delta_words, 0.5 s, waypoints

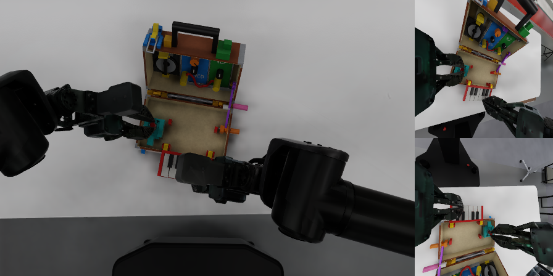R -12 791 48, -47 88 7, 16 1 99, 0. L -114 782 167, 52 85 6, 9 1 -100, 12. Camera 843, 2 98 17, 100 -2 0

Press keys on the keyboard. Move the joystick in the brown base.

R right 0 L left 13 down 5 away 2 tipnear 3 tipright 19 close 12
